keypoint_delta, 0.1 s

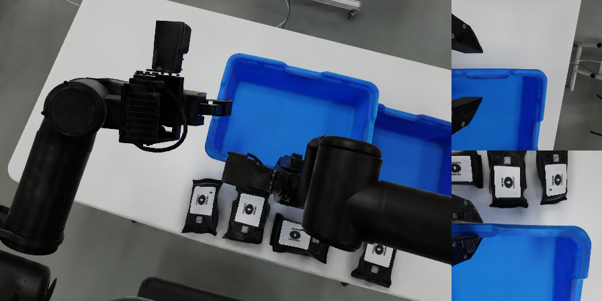R 107 835 216, -6 93 35, 25 -33 91, 15. L -30 769 336, 33 85 40, 94 -25 -25, 59. Camera 1013, 0 95 30, 100 0 0

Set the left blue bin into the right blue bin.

R536503493505495512498505485 L483500492500502502491499505
